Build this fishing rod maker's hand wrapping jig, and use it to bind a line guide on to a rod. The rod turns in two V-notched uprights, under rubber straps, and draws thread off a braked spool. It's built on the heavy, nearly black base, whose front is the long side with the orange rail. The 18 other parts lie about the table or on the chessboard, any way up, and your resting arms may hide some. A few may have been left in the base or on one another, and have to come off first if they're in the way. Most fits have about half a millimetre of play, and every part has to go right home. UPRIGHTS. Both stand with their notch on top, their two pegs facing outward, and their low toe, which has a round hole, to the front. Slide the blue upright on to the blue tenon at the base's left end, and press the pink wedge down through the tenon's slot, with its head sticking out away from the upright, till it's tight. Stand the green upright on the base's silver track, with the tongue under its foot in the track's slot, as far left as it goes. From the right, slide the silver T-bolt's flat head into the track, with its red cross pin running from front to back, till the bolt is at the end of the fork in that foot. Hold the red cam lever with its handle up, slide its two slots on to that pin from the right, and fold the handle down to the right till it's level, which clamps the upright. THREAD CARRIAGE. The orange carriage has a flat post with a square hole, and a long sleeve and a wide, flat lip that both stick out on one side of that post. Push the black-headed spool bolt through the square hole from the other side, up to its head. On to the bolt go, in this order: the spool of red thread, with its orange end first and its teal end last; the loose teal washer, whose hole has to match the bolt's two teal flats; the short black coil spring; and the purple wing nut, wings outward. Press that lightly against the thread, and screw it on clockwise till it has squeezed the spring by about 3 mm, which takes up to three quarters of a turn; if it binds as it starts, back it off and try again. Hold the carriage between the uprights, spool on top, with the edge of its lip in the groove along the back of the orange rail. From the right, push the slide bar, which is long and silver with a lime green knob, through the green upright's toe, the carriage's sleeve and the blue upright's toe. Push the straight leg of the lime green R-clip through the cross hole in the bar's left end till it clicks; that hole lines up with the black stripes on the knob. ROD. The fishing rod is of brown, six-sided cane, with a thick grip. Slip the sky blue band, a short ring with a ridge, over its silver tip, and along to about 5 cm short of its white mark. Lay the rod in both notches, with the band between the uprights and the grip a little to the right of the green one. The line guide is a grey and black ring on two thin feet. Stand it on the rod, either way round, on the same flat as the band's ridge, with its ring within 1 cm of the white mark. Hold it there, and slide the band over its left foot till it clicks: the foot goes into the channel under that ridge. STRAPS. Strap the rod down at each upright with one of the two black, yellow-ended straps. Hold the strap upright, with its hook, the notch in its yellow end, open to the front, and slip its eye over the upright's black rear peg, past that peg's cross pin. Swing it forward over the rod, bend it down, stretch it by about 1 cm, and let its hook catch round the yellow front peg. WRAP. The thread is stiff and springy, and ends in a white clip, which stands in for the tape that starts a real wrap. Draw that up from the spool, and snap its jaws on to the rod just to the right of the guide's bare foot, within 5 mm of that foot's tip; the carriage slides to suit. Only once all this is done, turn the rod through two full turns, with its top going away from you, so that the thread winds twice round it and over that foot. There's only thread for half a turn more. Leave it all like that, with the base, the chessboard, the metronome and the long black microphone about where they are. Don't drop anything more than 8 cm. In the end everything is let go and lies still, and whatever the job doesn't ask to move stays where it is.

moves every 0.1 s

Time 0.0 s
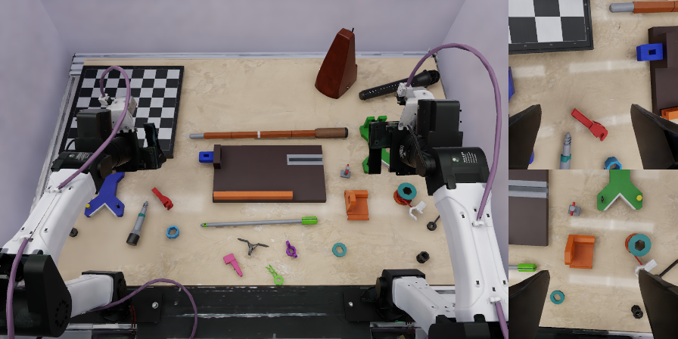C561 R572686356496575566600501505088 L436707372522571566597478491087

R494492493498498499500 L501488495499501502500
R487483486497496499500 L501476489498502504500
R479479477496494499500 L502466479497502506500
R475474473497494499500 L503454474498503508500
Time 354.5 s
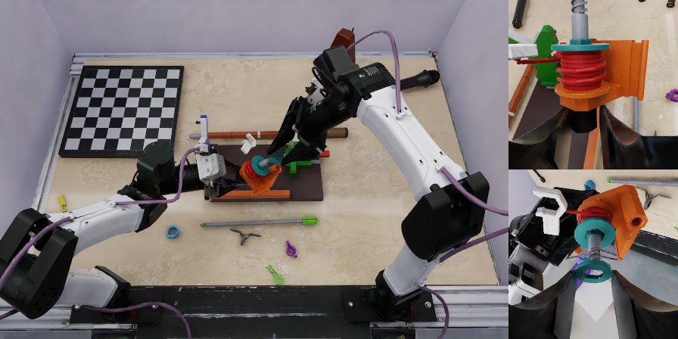C561 R510681354435576500572561468035 L496699353597514520518516403025

R499502499
R498503501501501500490
R497504501500501501490
R496505500499500502490
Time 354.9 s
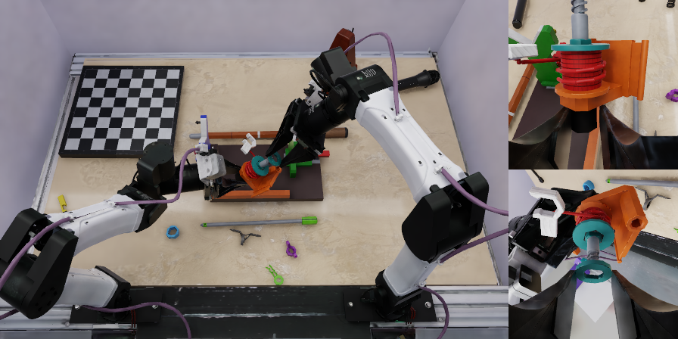C561 R510682353436577500573561468035 L496699353597514520518516403025

R496504500499499501490
R496504500499499500490
R496505500500500499490
R496506502
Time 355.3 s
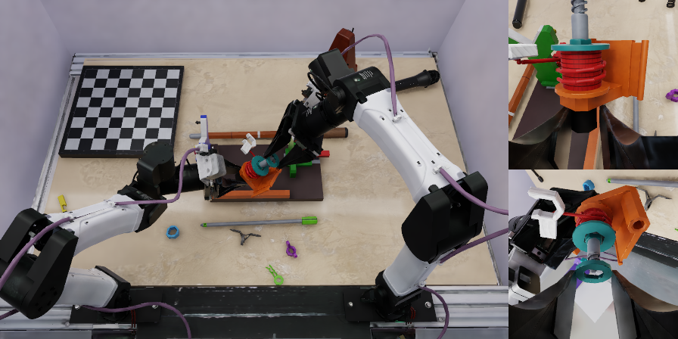C561 R509683353436577499573561468035 L496699353597514520518516403025

R495507503
R494505503500501501490
R495506502
R496505500499499501490
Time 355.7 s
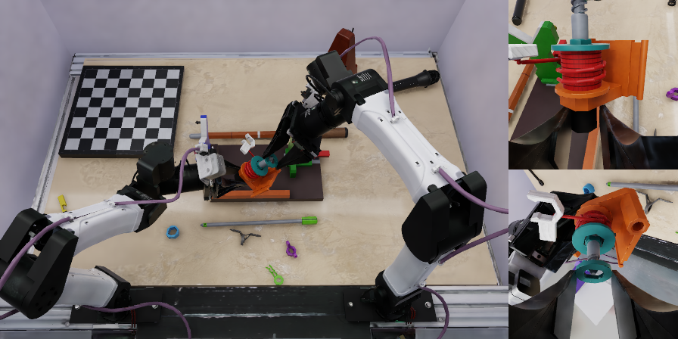C561 R508684354436577500572561468035 L495700353597515521519515403025

R497503500 L502497499
R497502500 L502496500
R497502500 L502496500
R497502500 L502496500
R497502500 L502496500
R497502500 L501496500
R497502500 L501496501
R497502500 L501496501
R497501500 L501496500
R497501500 L501496500
R497501500 L501497501
R497501500 L501496501
R497501500 L501496501
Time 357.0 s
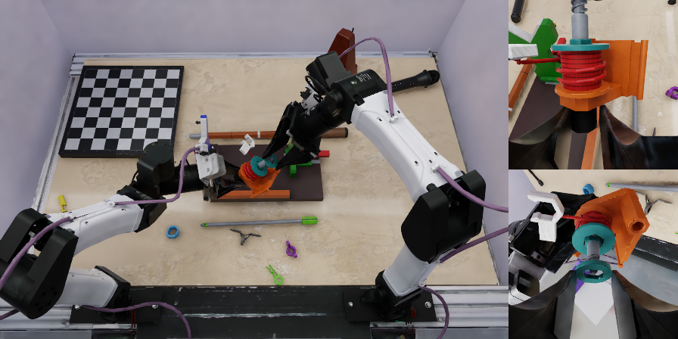C561 R508684354436577500572561468035 L495701353597515521519514403025

R498500499 L501496501
R498499499 L502495501
R498499499 L502495501
R498499499 L502495501
R498499499 L502495501
R498499499 L502495501
R498499499 L502495501
R498499499 L501495501
R502495500 L501495501
R506492500500500500490 L501495501
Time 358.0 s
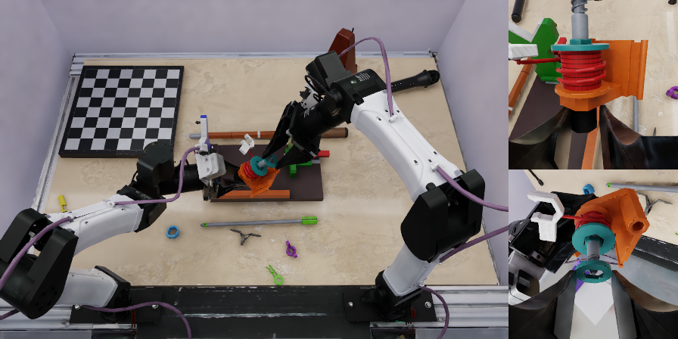C561 R508684354436576500573561468035 L495700353597515521519515403025

R505493500 L501496500
R505495499 L501498500
R505498499
R505499499 L500502499
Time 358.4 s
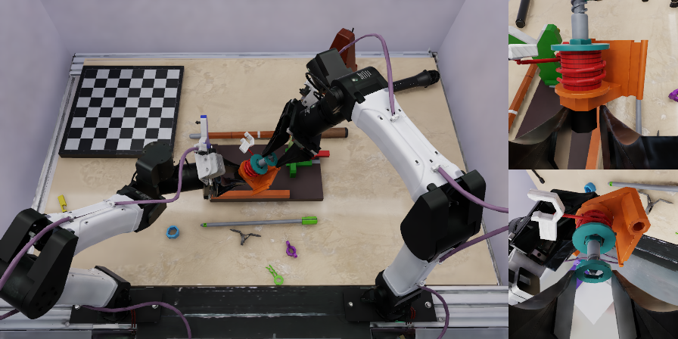C561 R508683354435576500573562470035 L495699353597513522519517403025

R505499499 L500502499
R505499500 L501502499
R505499500 L500502499
R504500500
R504501501 L500503500
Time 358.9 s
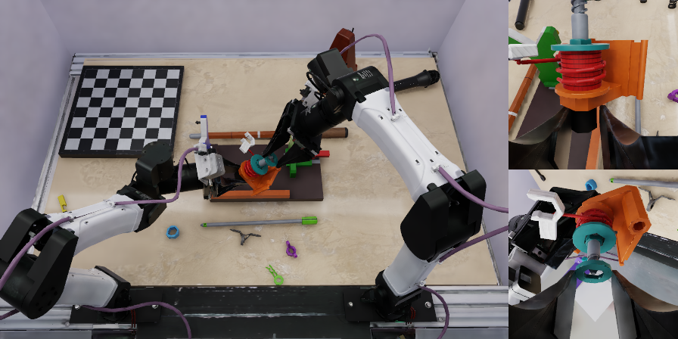C561 R508682354434575499572562469035 L495699353597513521519517403025

R504501501 L500503500
R504501501 L500503500
R503501501 L499503500
R502501501 L499503501
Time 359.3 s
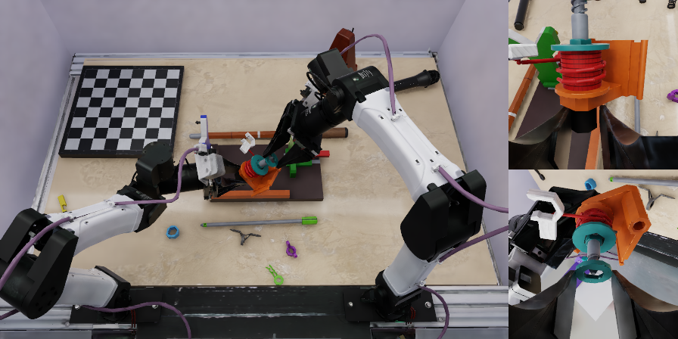C561 R508682353435576498572562468035 L495699353597513520518517403025

R502501501 L499503501
R502501501 L499503501
R502501501 L499502501
R502501501 L499502501
R501501501 L499502501
L499502501
L499502501
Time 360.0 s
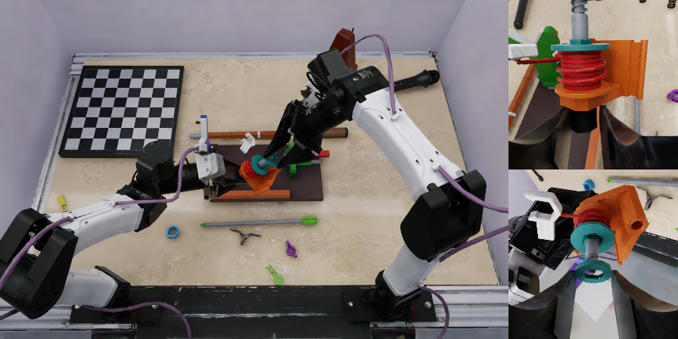C561 R509683353435576499573561468035 L495699353597513521518516403025

L499502500
L499502500
L499502500
R499501501500499499490 L499502500
R497504502500498498490
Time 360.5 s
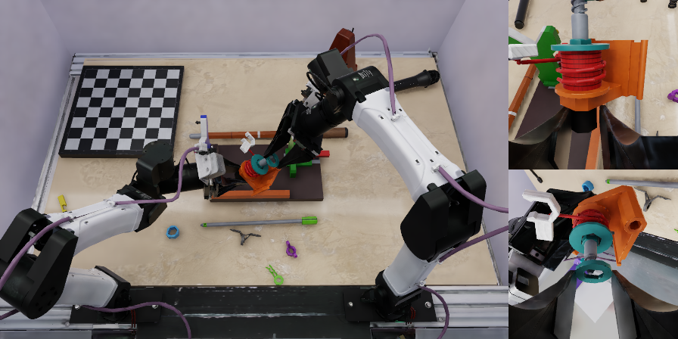C561 R509683353436577499573561468035 L495699353597513521519516403025

R497504503 L499502500
R496504504501500499490 L500502499
R495504504503501501490
R493503503502500502490
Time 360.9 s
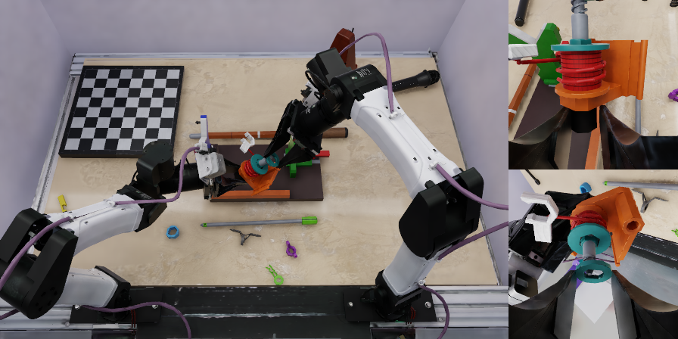C561 R509684354437578499574559468035 L495699353597514522519516403025

R491504501501499504490
R492503499500499502490
R495504499
R496503499
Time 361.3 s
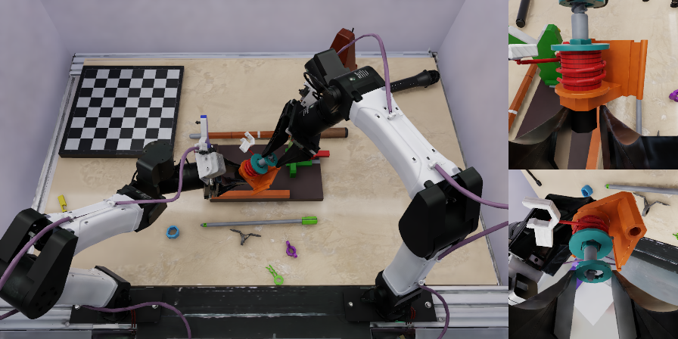C561 R508684355437577500574560469035 L495699354597514522520516403025

R496503499 L500501498
R496503499 L500501498
R496503499 L500501498
R496503499
R496503499
R496502499
R497502499
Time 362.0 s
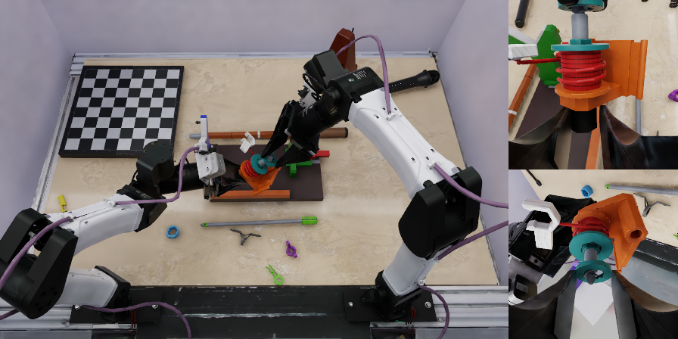C561 R507685355436577499574560469035 L495699353597513521519516403025

R498501500
hold
hold
R498501500500500499490
R496504500
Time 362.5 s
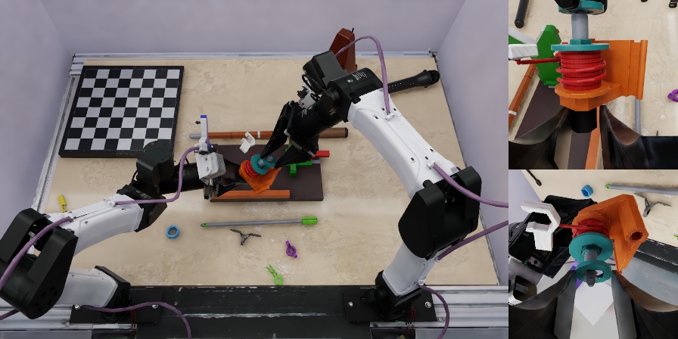C561 R507685355436577499573561469035 L495699353597513521519516403025

R494506500
R494507501501501500490
R494508501
R494507501500501501490
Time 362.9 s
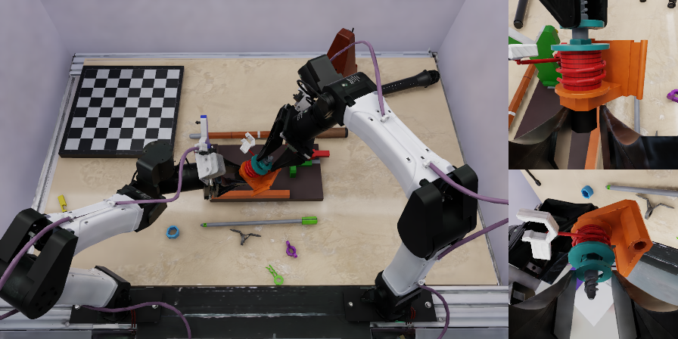C561 R505687354436577499573561469035 L495699353597513521518516403025

R495503501
R498501502
R500500501501500499490
hold
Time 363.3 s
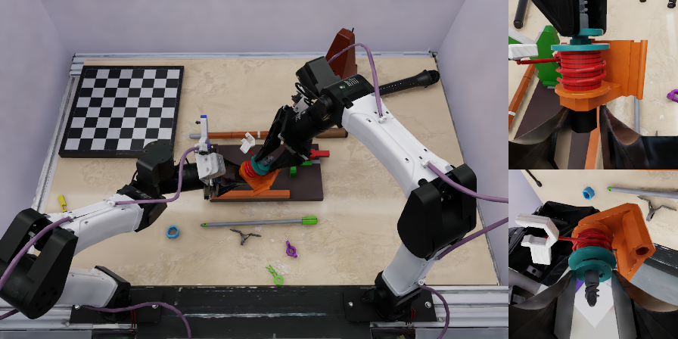C561 R504688354436576499573561469035 L495699353597513521518516403025

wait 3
R500501501504496498490
R499502501508491498490
R499502502507493499490
R498500503505497500490
R498499502499504501490
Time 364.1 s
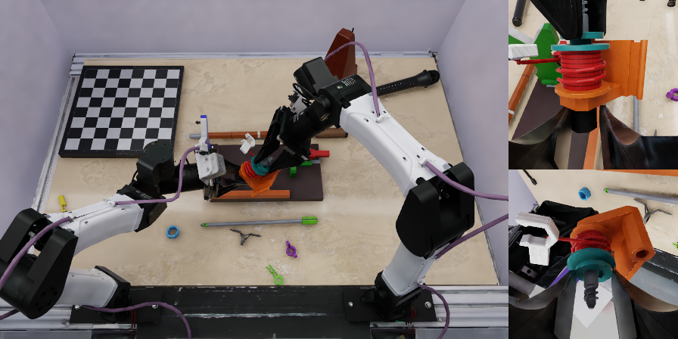C561 R504689354436577499574561473035 L495699353597514521519515403025

R497499502493510501490
R497501501491511500490
R499503499490511499490
R499503499497504499490
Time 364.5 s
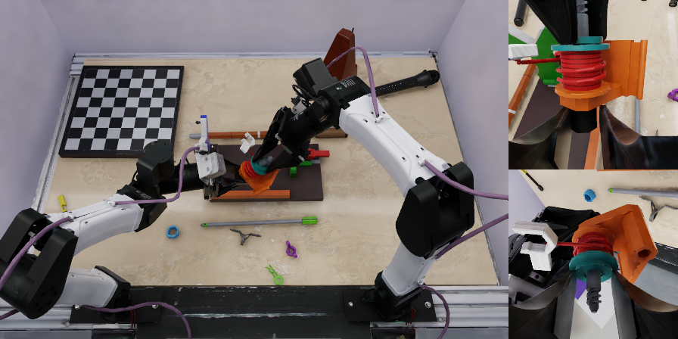C561 R503690355436577499572559463035 L495699353597514521519516403025

R499503500503498499490
R498503500508493500490
R496503500512488501490
R497502501507493501490
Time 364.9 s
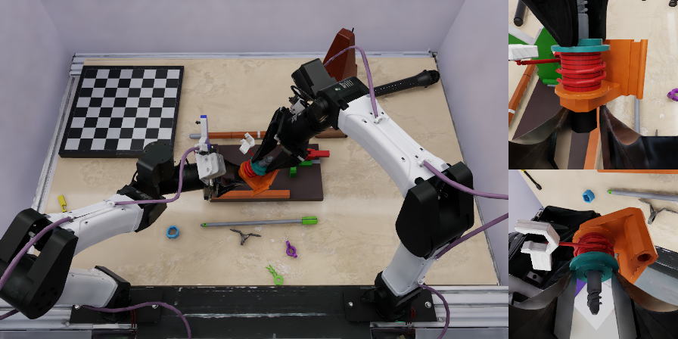C561 R503690355436577499573561469035 L495700353597514521519516403025

R500502501501500500490
R500502501
R500502501
R500502500
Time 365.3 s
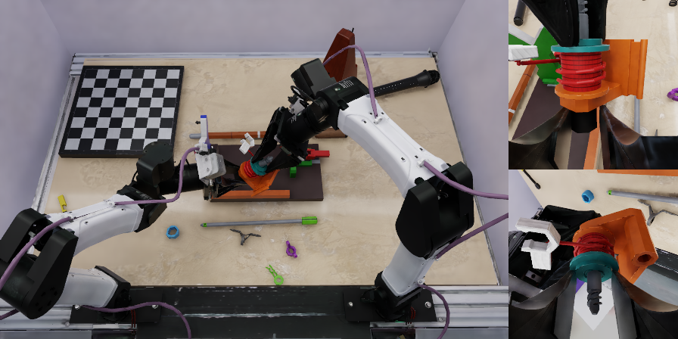C561 R503690355436577499573561469035 L495700353597514521519516403025

R500502500
R500502500
hold
L501498500
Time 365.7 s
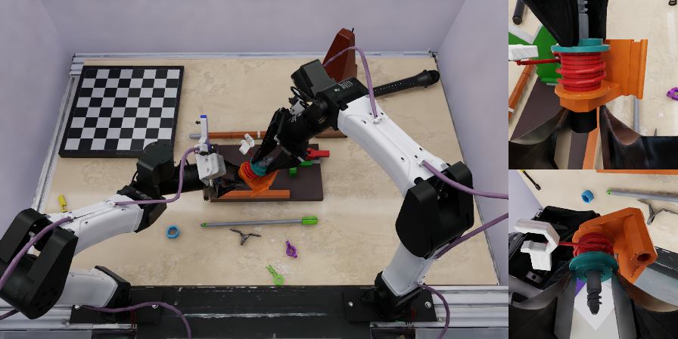C561 R502691354436577499573560468035 L495700353597515521519515403025

L501497501
L501496501
L501496501
L501496501
L501496501
L501496501
R500499501501500500524 L501496501
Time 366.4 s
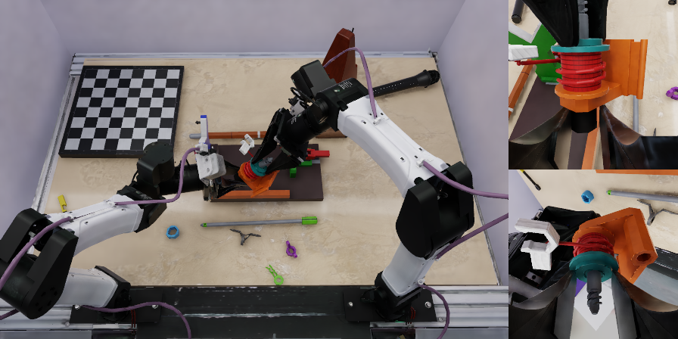C561 R502691354436577499573560468035 L495700353597515521519515403025

R500499501501500500524 L501496501
R500499501501500500521 L501497501
hold
R501499497 L499504500497499502490
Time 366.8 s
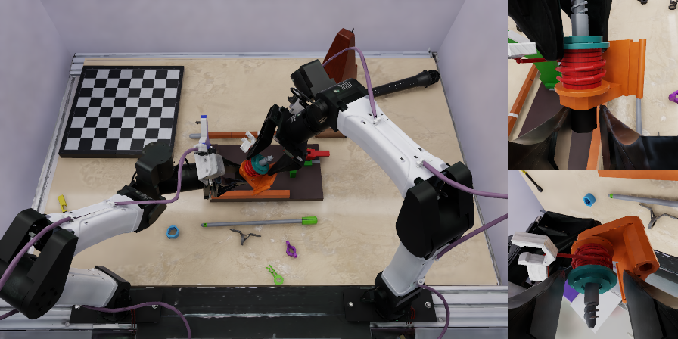C561 R502691355436576501573561469057 L495698353597512521519518403025

R502499497 L499504500497499502490
R502499497 L499504500497499502490
R505493498 L499504500497499502490
R508486498 L499504500497499502490
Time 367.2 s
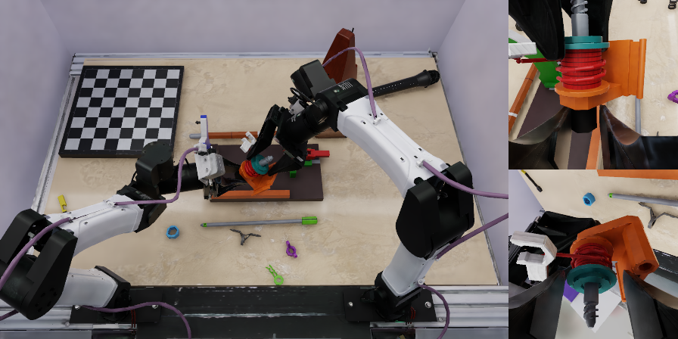C561 R502691355436577500573561469057 L495698353597512521519517403025

R513475498 L499504501
R516462500 L499504501
R518457502 L499504501
R518459501 L499503501
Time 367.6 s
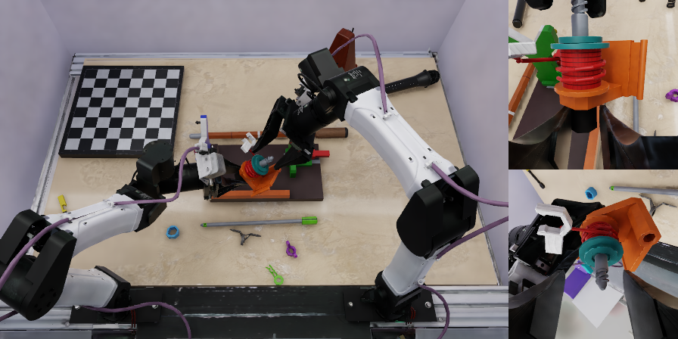C561 R506683356437577501573560468057 L495699353597514520518516403025

R526473493498501496500 L499502501
R534485487496504492500
R542499483495506489500
R546505481497507488500
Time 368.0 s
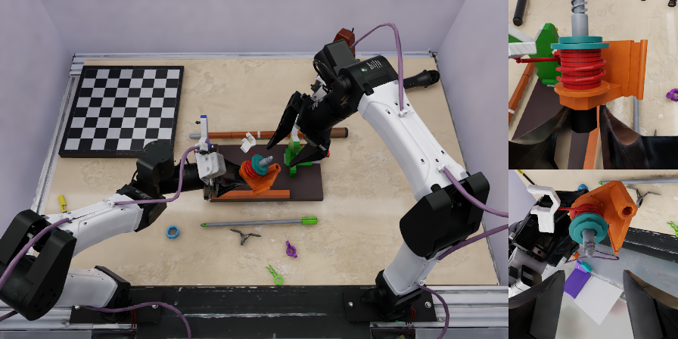C561 R514679354442581501575555463057 L495699353597514521519515403025

R548511479498506489500
R537511482498504491500
R535515485498504492500
R535518485498503492500
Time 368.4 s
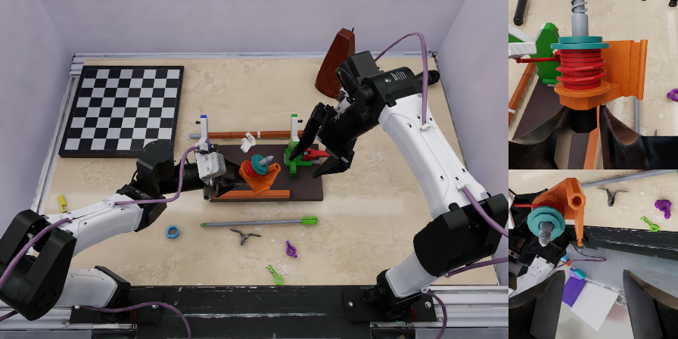C561 R525682348449586503577547458057 L495699353597514521519515403025

R540523483497504491500
R534516486499503493500
R533515486499503493492
R534517485499503493492
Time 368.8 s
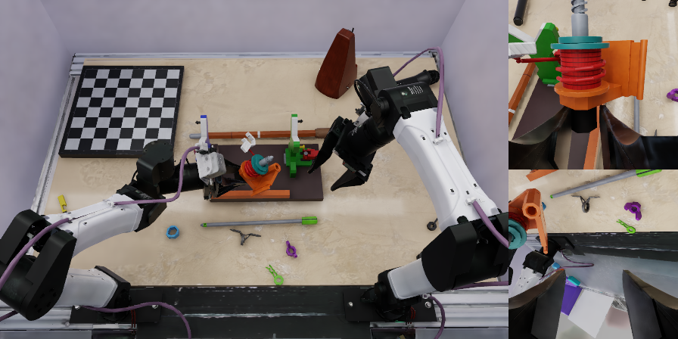C561 R536688344456589504578541453053 L495699353597514521519515403025

R540521482498503492494
R533517485498502494500
R533516485498502494500
R534518484498502494500
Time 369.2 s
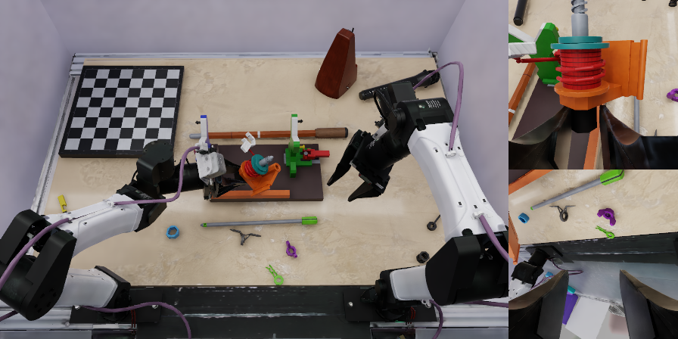C561 R546694340461592505578536449050 L495699353597514521519515403025

R540521481497503492500
R532516484498501494500
R532515483498501493500
R534517482498501493500
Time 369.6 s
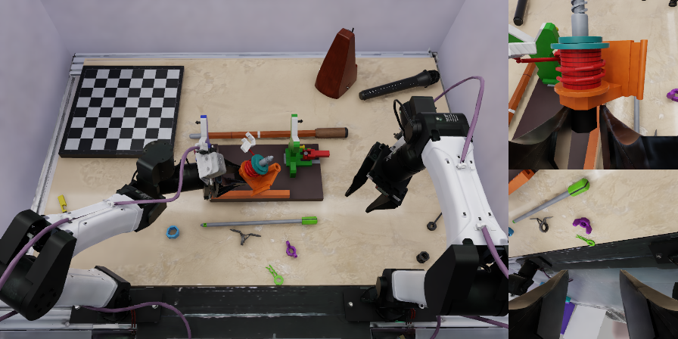C561 R555698337467594506578531446050 L495699353597514521519515403025

R540520479497502492500
R533516483497501494500
R532515483497500494500
R534516482497500494500
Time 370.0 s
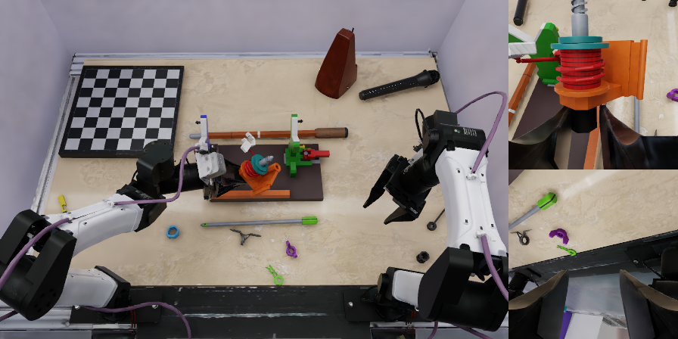C561 R566704332473596506577525441050 L495699353597514521519515403025

R539519479497502493500
R532515483498501494500
R532515484498500493500
R534516484498500492500
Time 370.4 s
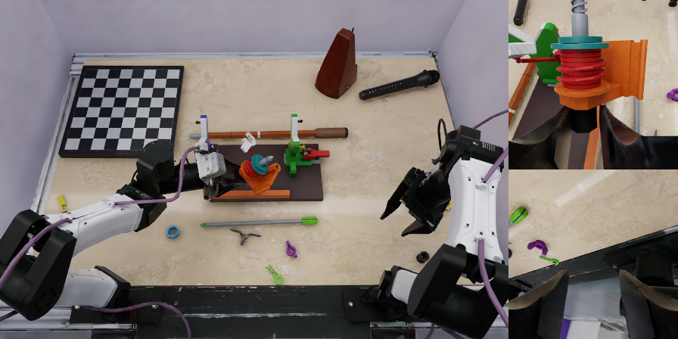C561 R575708327479598505576520438050 L495699353597514521519515403025

R540519482497502492500
R533516484497501493500
R533517485498500492500
R532518486498500492500
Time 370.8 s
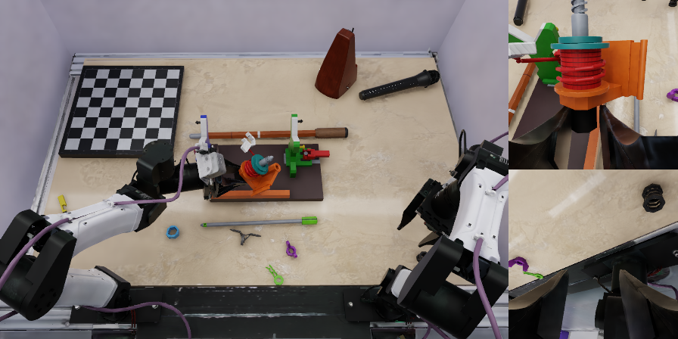C561 R586714322487599504574513433050 L495699353597514521519515403025

R532518485497501492500
R530516487497501493500
R523512491498500494500
R518512492498501495500
